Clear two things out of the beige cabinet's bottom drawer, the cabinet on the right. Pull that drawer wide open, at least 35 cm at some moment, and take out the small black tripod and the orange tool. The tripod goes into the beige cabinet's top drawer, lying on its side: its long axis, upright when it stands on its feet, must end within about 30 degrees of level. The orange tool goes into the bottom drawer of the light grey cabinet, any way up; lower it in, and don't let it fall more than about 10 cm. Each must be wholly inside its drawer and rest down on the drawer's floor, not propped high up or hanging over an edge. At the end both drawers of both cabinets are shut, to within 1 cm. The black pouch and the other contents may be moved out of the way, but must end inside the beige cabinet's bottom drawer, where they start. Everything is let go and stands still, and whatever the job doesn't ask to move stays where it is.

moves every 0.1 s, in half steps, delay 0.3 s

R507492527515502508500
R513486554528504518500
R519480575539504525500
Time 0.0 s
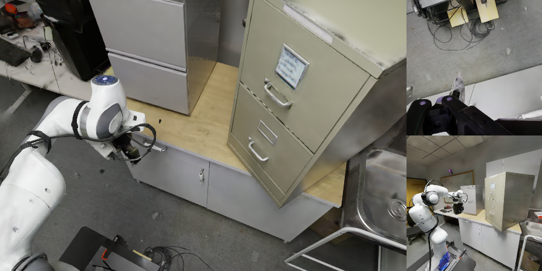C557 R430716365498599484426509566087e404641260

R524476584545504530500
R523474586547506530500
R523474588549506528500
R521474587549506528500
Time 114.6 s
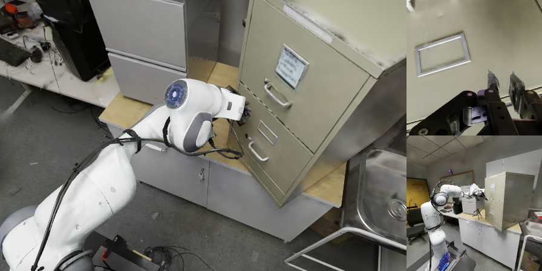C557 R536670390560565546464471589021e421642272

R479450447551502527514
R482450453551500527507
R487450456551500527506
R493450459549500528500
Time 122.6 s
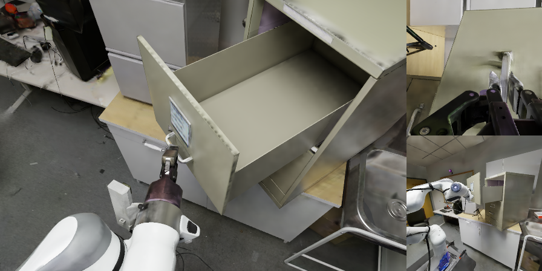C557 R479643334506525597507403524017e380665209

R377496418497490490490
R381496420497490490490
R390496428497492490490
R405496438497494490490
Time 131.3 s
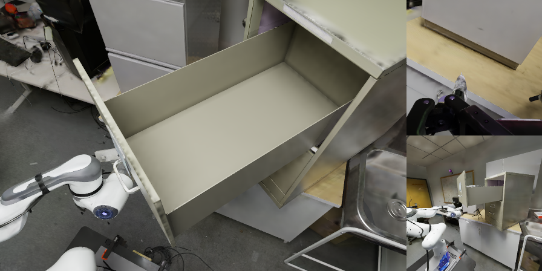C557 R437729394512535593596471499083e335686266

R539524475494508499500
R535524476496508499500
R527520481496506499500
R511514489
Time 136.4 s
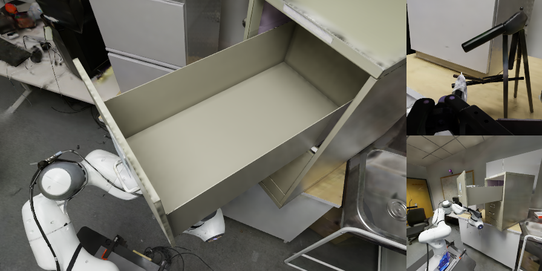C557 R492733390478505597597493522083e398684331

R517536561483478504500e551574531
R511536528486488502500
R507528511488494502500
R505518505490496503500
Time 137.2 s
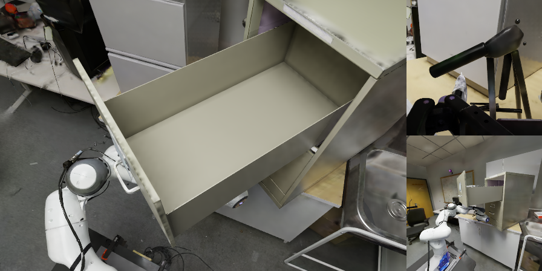C557 R496730410460508591591495541083e410695337

R502506500
hold
hold
R500496500
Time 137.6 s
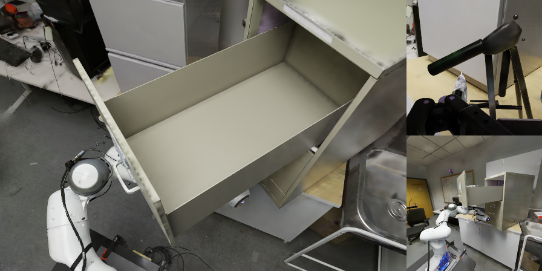C557 R497731410459510591591497542083e410697338

R500496500
hold
hold
hold
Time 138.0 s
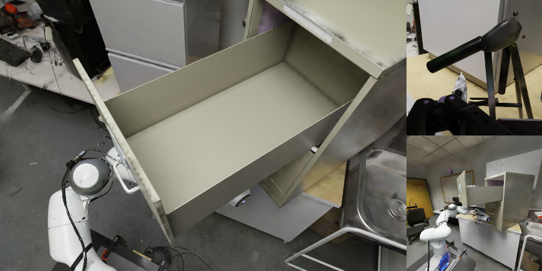C557 R497732410458511590591497542083e410698338

R492498515
R486498530
R486498530
R485500536500500500493e491472491
R489504537500502500493e493468489
R489504537500502500494
R490500529
R491498525
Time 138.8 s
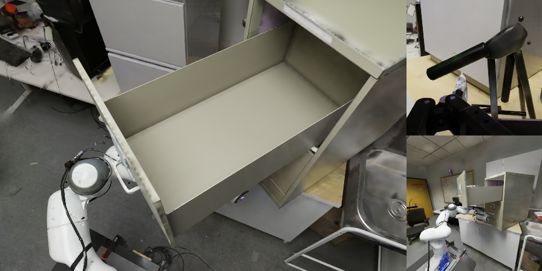C557 R495731414457510590590496544079e410698338

R491496523
R491496523e498456484
R493498521e500454484
R492496519
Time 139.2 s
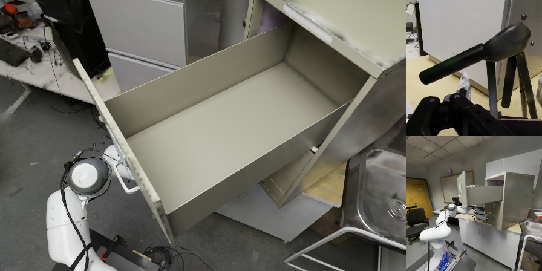C557 R494732418457511589590496544076e409698338

R492496517
R492496513
R493498511
R495500507500502498460
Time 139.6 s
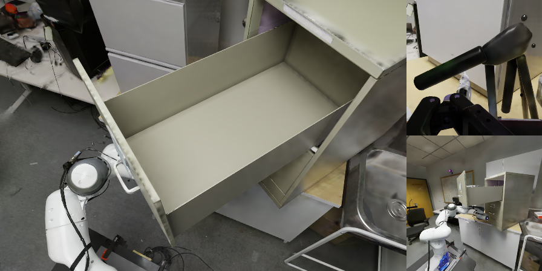C557 R493732420457510590590497544076e409696338

R495500505500502498460
R495502505500502498460
R495500505500502498460
R495498505500502498460
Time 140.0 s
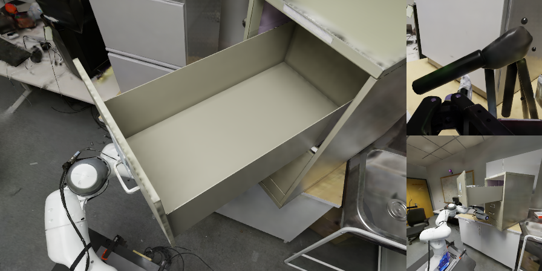C557 R493731421457510590590497544069e409696337

R496494503502502500460
R498494500502500500463
R500494498502500500466
R502494496502500500466
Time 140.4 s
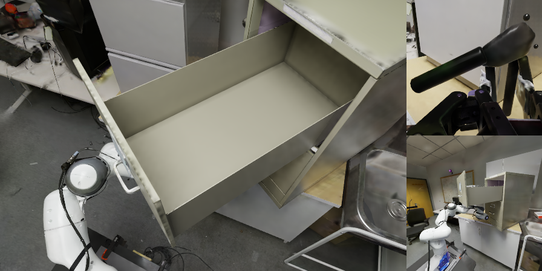C557 R492732422458511590590497543033e409693336

R502494496502500500466
R502494496
R502496496
R502496496
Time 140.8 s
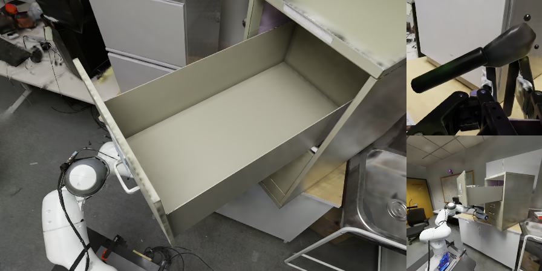C557 R492732422457511590590497543033e409692336

R502496496
R502496498
R500498498
hold
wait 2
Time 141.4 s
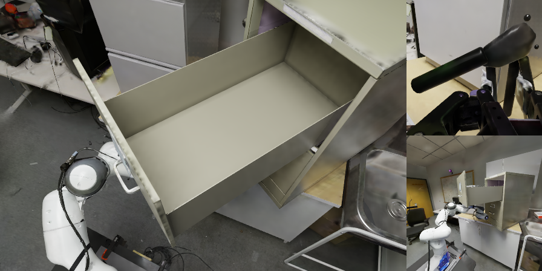C557 R493732421458511590590497543033e409692336

hold
hold
hold
hold
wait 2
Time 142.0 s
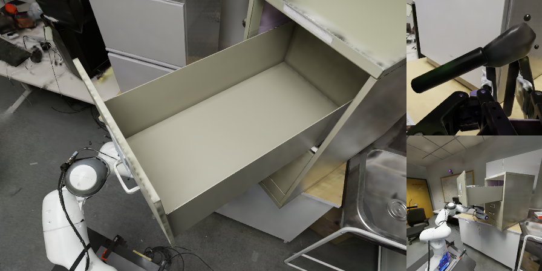C557 R492732421457510590590497543033e409692336

hold
R502486496
R505470491500498498490
R476476483508492487490
R446490477513484479490
R438504480513484479490
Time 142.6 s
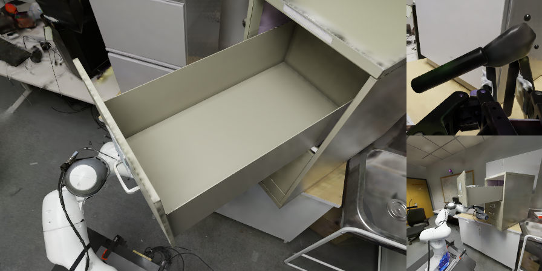C557 R493730421457510590590496543033e409692336

R422512480513486477490
R412512479513486475490
R402508476513486473490
R422506480509490479490
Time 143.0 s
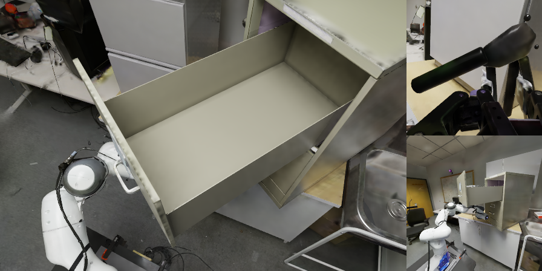C557 R487727418452507587586486549033e408691336

R422506478509490477490
R418508478509490475490e437502492
R409510474512488471490e429504489
R426512481507492477490
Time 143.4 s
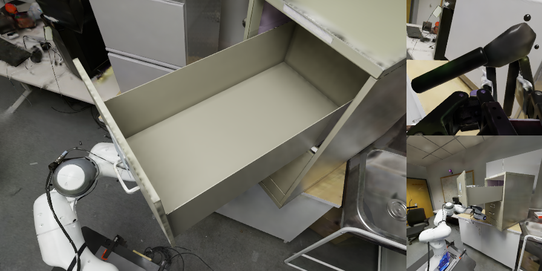C557 R475727415446505584581473553033e401691335

R419516484507490475490
R415520485506490470490
R405522484508490467490
R423522486504492472490
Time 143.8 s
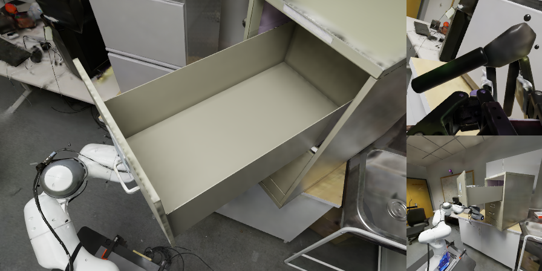C557 R464727413442504582574461554033e393690333

R420526494502494472490
R419528500500494470490
R413532505498494466490
R431528507498496469490
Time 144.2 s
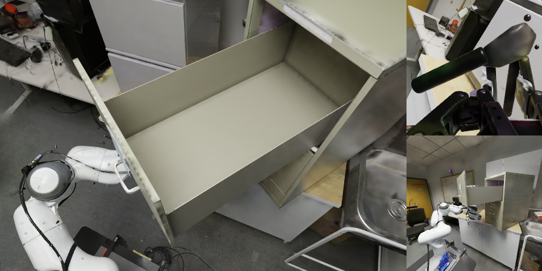C557 R450728412439507579565448555033e382692331

R432532516494498469490e419528468
R431534521490500468490e418530463
R424536527488500464490
R439532520488500470490
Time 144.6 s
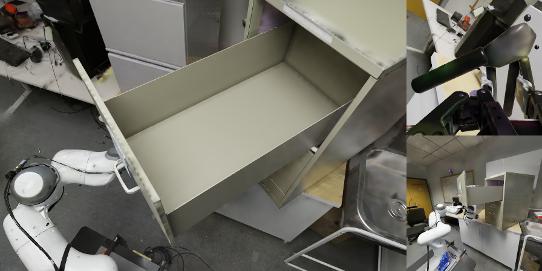C557 R438730412436513576556440557033e372694327

R435534522482498467490
R436536524478496467490
R436536528474496464490
R433524536467492461490
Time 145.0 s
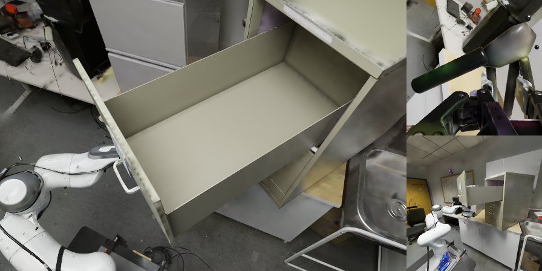C557 R426733416436521574548436560033e362697322

R430512542459488458490
R444492541453486456490
R462476542453486454490
R488460529454486450490e522504521
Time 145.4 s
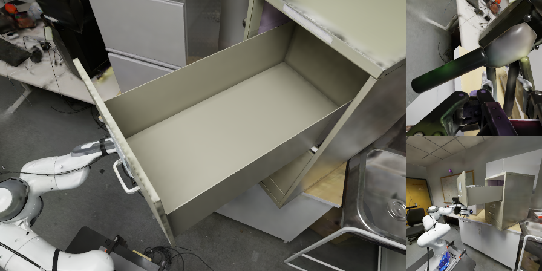C557 R414735419436537567536437569033e355701318

R504452515456484450490e537488529
R521442495458484450490
R533430482462482451490
R540426467464484449490
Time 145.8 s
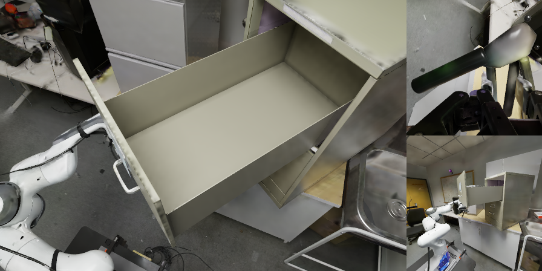C557 R407730423439558553519445582033e354703317

R546426457467484445490
R549428450469482444490
R551430446471480442490e534474514
R557432445473478440490e532474514
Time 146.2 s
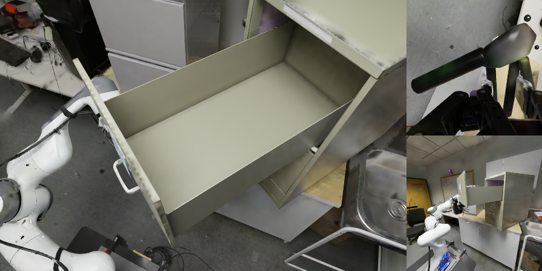C557 R410717418450579535498459591033e359700321

R559430445473478440490
R561422447475476442490
R565414450475476442490
R570408456477476443490
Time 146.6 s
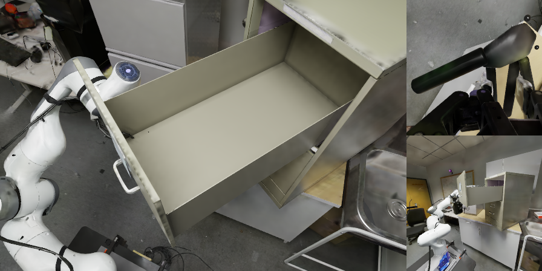C557 R415708409469593521480472594033e363697323

R573404463477474443490
R576398471477474443490
R580392476477474445490
R583384484477472445490
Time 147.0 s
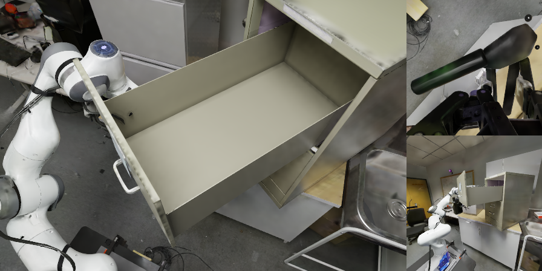C557 R423698403491599510464487592033e367694325

R584378490477472445490
R589370499477472443490
R590362507479470441490
R593354514482470439490
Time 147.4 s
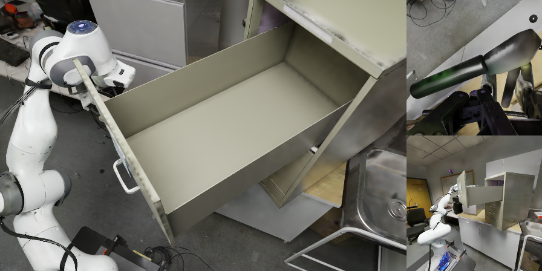C557 R431687400511599503452502588033e372691326

R593348516482470439490
R589342513482470439490
R585338513482470437490
R562370508486480452490
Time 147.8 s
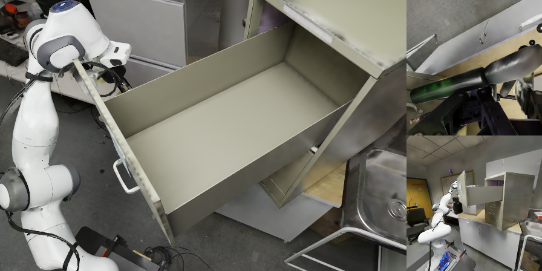C557 R444671401535594498442523578033e381685327

R554366505486480450490
R550358502485480446490
R553336497484480437490
R550324488482480433490
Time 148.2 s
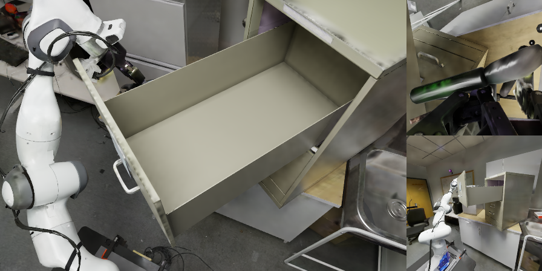C557 R453656402553585498439539569033e389679326

R536360488486486448490
R533356480485490446490
R532346474483492443490
R541326461478496435490
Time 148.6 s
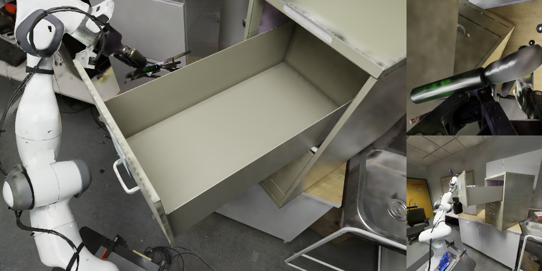C557 R459638401570571500443556560033e392676325

R532360468482498447490
R535356462481502447490
R552360452474508448490
R571350436469514444490
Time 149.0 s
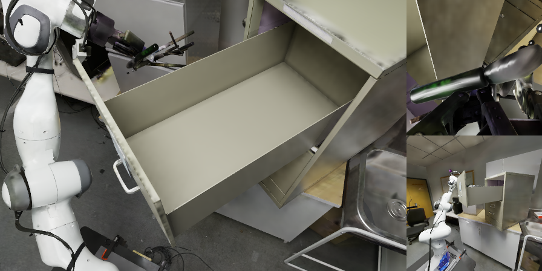C557 R464622397583555498454570554033e393675324

R577368431466520451490
R575388431467524458490
R569406434468526464490
R544422455476520469490
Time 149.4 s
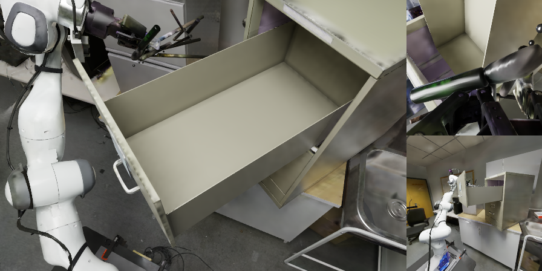C557 R473608389591540490469582548033e396674325

R535424444475524471490
R535424430475528473490
R539424416475532473490
R534426424477530475490
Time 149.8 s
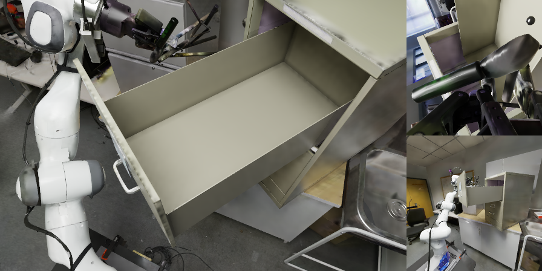C557 R483603382592533479478588541034e402674326

R527434427479530477490
R516446440480524481490
R502452452482520484490
R493456461484518484490
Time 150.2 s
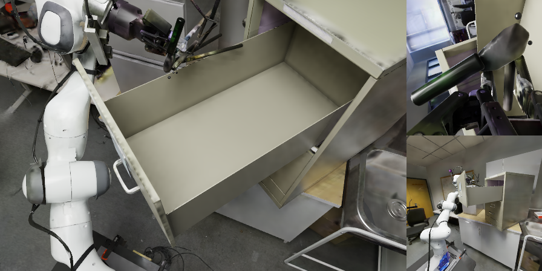C557 R489600372590528467485592537034e406674326

R488460466486516484490
R486464470488514486490
R485466472490514487490
R485468472490512487490
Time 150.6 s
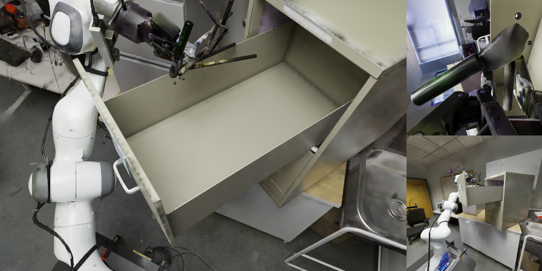C557 R494597365587525458490594533034e409674326

R487466472490512487490
R487466472489512489490e491508507
R487466478490512487490e489506505
R486468486489508489490
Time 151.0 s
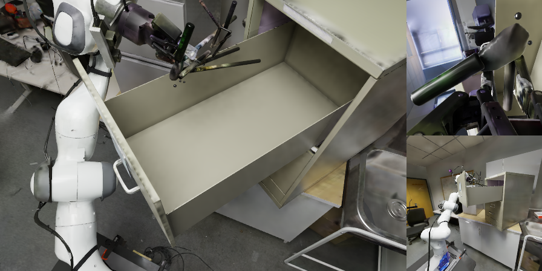C557 R494597362586524454491594532034e410674326

R484468498491502489490
R483466504494500487490
R483464504494498487490
R483464504494498487490
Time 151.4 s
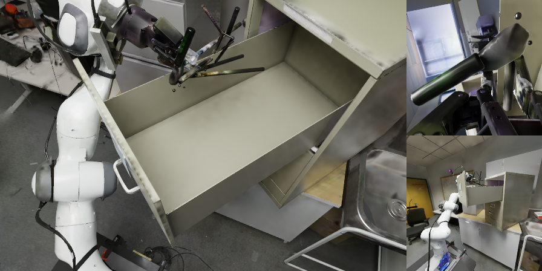C557 R495598359583523449492595530034e410675327

R488470502495498489490
R492480503497500494490
R498490502
hold
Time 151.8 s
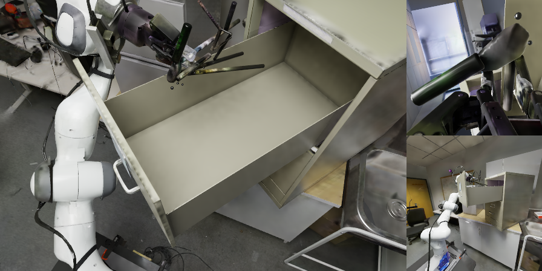C557 R493594359584519449496596529034e409675327

R504498501
hold
hold
hold
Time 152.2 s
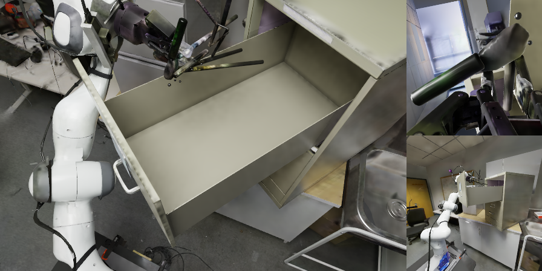C557 R492593359584518449497596528034e408675327

R503500488502502500490e500500500
R511512459509508505490e492498497
R524532422518516514490e480494495
R538566390525522525490e469490492
R548602379528526534490e455488490
R545634387523528541490e445488489
R538652410515528542490e441490488
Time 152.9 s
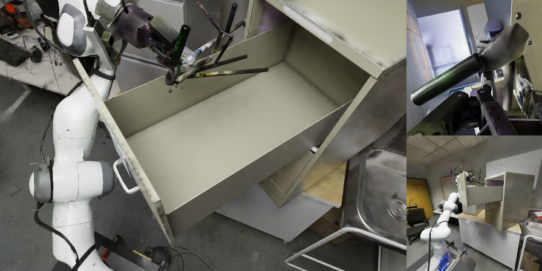C557 R495595353580520444497595530034e408675327

R524648441507524539490e443492489
R508620467502516531490e451496492
R496578485504508519490e463496493
R487544492505502511490
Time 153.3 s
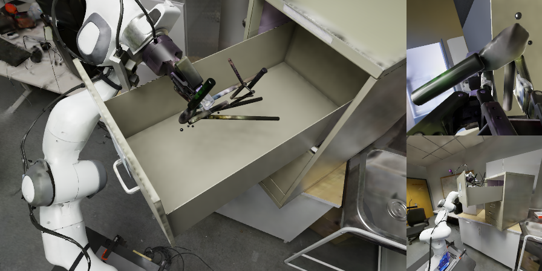C557 R503610335566536434488592538034e404674326

R484524496507500507490
R486516496507500505490
R490514497505500505490
R492514497505502505490
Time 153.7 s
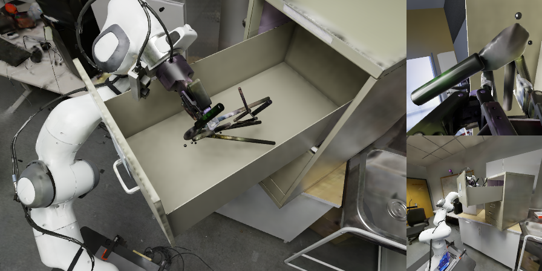C557 R504620333559541430482591538034e400674326

R494514497505502505490
R494512499
R496508501
R496502501
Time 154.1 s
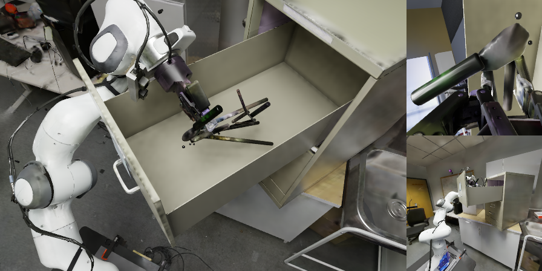C557 R504621332558543431481590539033e399674325

hold
hold
hold
hold
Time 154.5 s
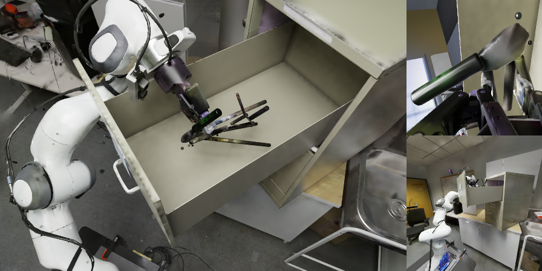C557 R503622332558545432479589541033e398673324

R503502504502498500490
R507506509504496501490
R509510511506496501490
R510512513508494501490
R512514516512492502490
R512514518512492502490
R514518520514490504490
R516518520514490504490
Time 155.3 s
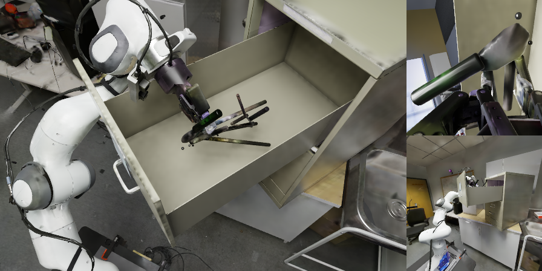C557 R503623333558546432479588542033e398673324

R516518520514490504490
R515518522514490502490
R515518522514488502490
R513518522514488502490
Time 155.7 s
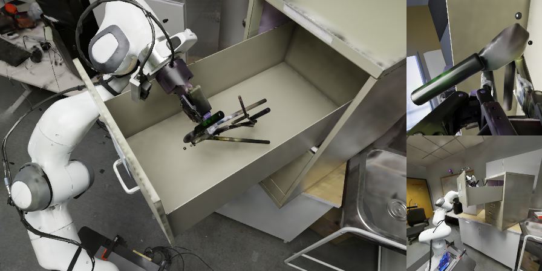C557 R504625334558549435477586545033e398672323

R515518522514488502490
R517520522514488502490
R519518523514490502490
R519518523514490502490
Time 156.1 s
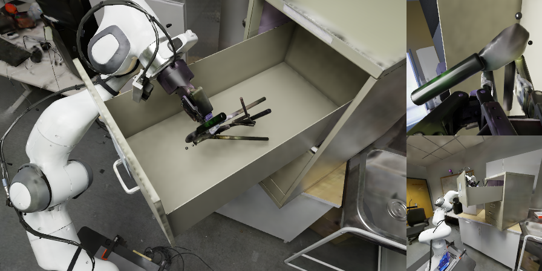C557 R505627336559553440474584548033e398671322

R519518523514490502490
R517516522514490502490
R517516524514490502490
R515518526516488502490
